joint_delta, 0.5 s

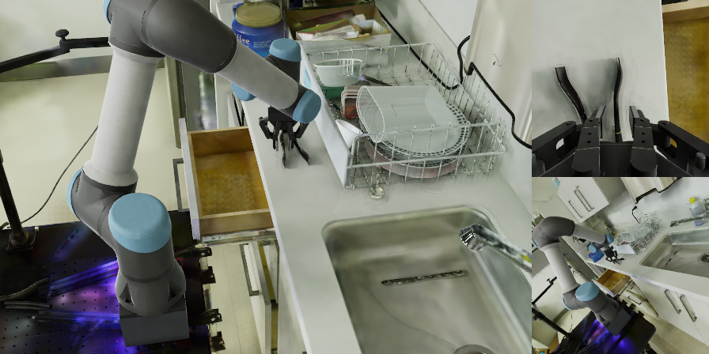R joints -145 -67 111 -134 -90 132, 421 -373 34, 0 1 -100, 13 99 0, 28. Camera -971 -86 1125, 75 -13 -65, -17 -99 0

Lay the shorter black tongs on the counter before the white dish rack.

R500465485546501500540
